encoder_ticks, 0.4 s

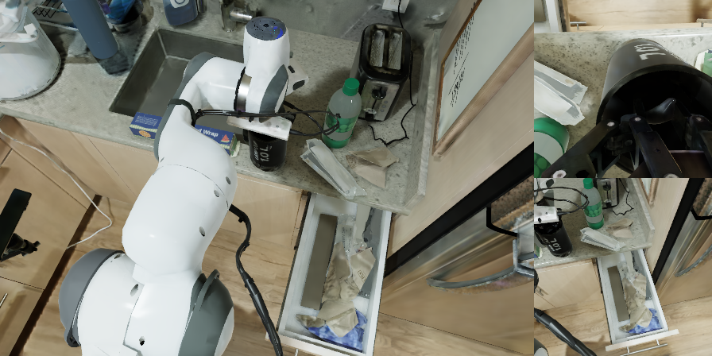R joints 7 38 2 -70 -2 110 -1, 743 114 158, 5 1 -100, -17 99 0, 31. Camera 274 -125 942, 39 20 -90, 46 -89 0
2133,2479,2069,1254,2030,3304,2032,31

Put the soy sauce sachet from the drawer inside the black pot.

2135,2476,2066,1247,2030,3307,2031,0
